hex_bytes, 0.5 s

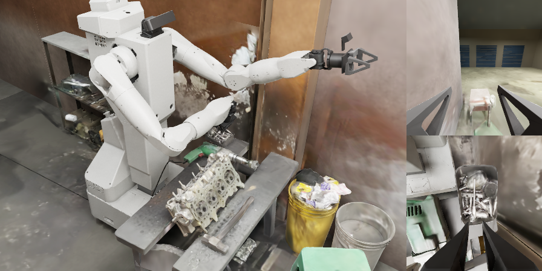R 114 1190 1805, -9 94 33, 68 -19 70, 26. L 617 589 1340, 78 -21 -59, -60 0 -80, 89. Camera 1305, 0 56 83, 100 0 0

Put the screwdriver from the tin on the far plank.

8087FD86E81E81C810B28800800800800800800028
